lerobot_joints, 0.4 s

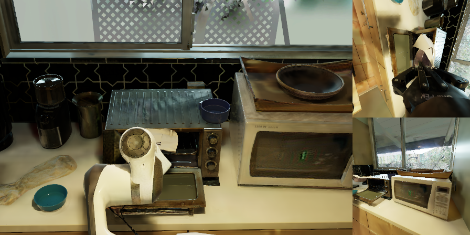R joints -5 -88 49 -164 48 130 92, 313 229 288, 73 8 -68, 68 7 73, 6. Camera -647 63 1041, 84 6 -53, 8 -100 1
{"j1.pos": -4.6, "j2.pos": -88.1, "j3.pos": 48.8, "j4.pos": -163.8, "j5.pos": 47.6, "j6.pos": 130.0, "j7.pos": 91.8, "grip.pos": 6}

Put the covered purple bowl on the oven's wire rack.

{"j1.pos": 2.6, "j2.pos": -84.5, "j3.pos": 58.9, "j4.pos": -172.0, "j5.pos": 53.9, "j6.pos": 140.7, "j7.pos": 95.0, "grip.pos": 0}
